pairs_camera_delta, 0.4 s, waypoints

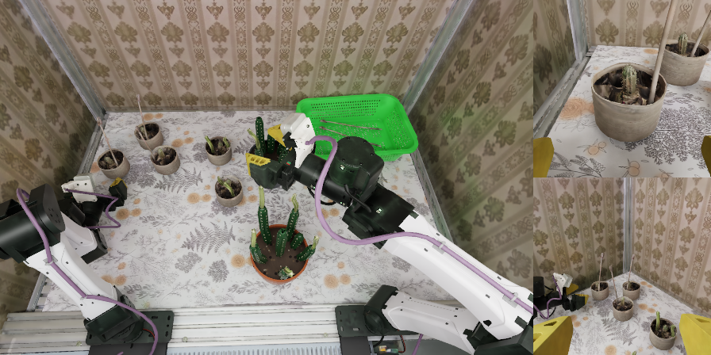R -8 -62 568, -82 -47 34, 58 -69 44, 69. L -493 16 891, -8 -73 68, 100 -10 2, 92. Camera 840, 2 -54 -84

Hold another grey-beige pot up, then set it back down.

R: position x=+0 y=+0 z=+0 grip=+1 | L: position x=-4 y=-4 z=-2 rotation rx=+1.0 ry=-0.7 rz=+1.7 grip=+1
